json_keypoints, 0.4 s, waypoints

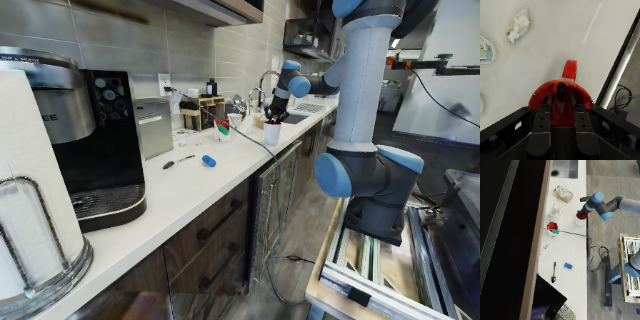R 493 -327 104, 27 -18 -95, -89 -41 -17, 20. Camera 108 650 334, 46 -79 -40, -85 -52 5
{"arm": {"points": [460.6, -305.2, 217.6, 510.6, -318.3, 107.4, 474.7, -334.9, 100.4]}}

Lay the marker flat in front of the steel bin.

{"arm": {"points": [461.9, -305.6, 212.6, 502.5, -322.2, 100.4, 484.2, -330.6, 96.9]}}
